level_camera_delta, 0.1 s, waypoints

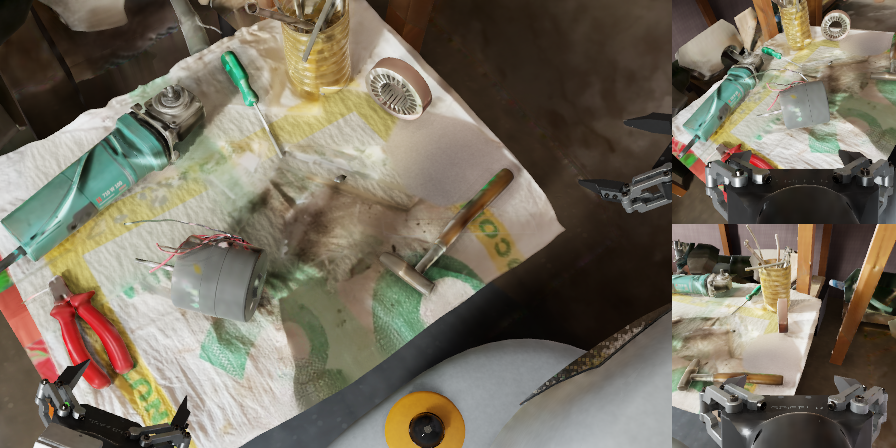R 307 819 518, -65 58 49, 62 2 79, 102. L -200 820 249, 10 67 74, 93 20 -31, 102. Camera 962, 0 89 46, 100 0 0

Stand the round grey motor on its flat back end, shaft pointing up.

L506500546492535509500
